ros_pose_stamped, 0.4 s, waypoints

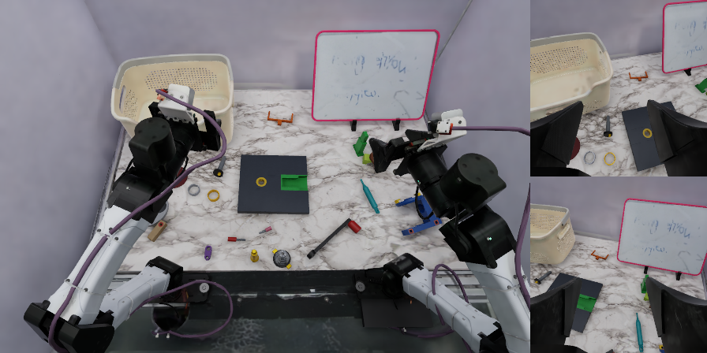R 233 -223 395, 96 26 -3, 26 -96 1, 80. L 311 192 364, 96 -27 -12, -26 -96 7, 81. Camera -168 55 940, 49 -1 -87, -1 -100 1
right_pose: {position: {x: 0.2330, y: -0.2232, z: 0.3946}, orientation: {x: -0.710, y: -0.098, z: -0.692, w: 0.089}}
right_gripper: {position: 0.0804}
left_pose: {position: {x: 0.3111, y: 0.1921, z: 0.3643}, orientation: {x: 0.743, y: -0.076, z: 0.655, w: 0.112}}
left_gripper: {position: 0.0807}

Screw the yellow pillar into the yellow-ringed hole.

right_pose: {position: {x: 0.2697, y: -0.2535, z: 0.3308}, orientation: {x: -0.849, y: -0.138, z: -0.511, w: 0.011}}
right_gripper: {position: 0.0801}
left_pose: {position: {x: 0.2845, y: 0.2226, z: 0.2943}, orientation: {x: 0.879, y: -0.137, z: 0.453, w: 0.051}}
left_gripper: {position: 0.0798}
